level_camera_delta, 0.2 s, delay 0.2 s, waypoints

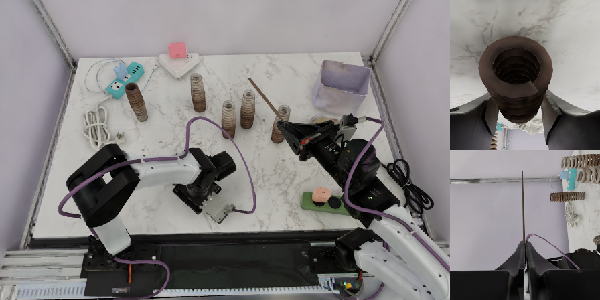R 134 635 428, -52 2 86, 1 100 -1, 3. L -123 916 390, -17 98 14, -64 0 -77, 47. Camera 936, -1 87 49, 100 1 0

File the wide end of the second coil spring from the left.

R500500500500501500497 L497508496500500501528
